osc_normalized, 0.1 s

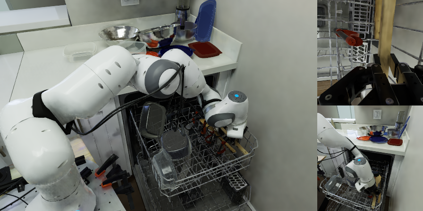R 756 -96 -262, 27 -2 -96, 95 -15 27, 21. Camera 50 -420 547, 45 63 -64, 81 -59 -1

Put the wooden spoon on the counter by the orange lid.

[-0.012, 0.012, 0.134, -0.001, 0.000, 0.031, 0.99]
